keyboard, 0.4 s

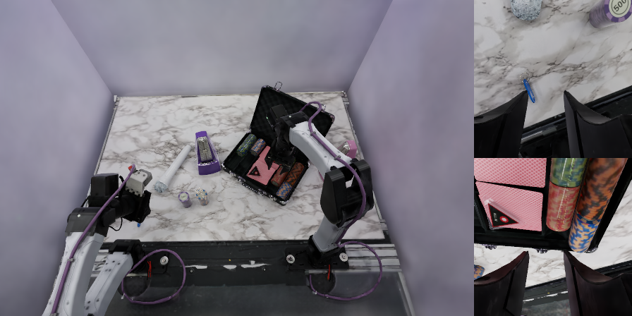R 129 791 418, 2 99 11, 88 3 -47, 39. L -328 790 272, 23 82 53, 92 0 -39, 40. Camera 905, -1 86 50, 100 2 0

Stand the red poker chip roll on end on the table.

R> d12 f11 w6 k3 e3 j1 L> x1
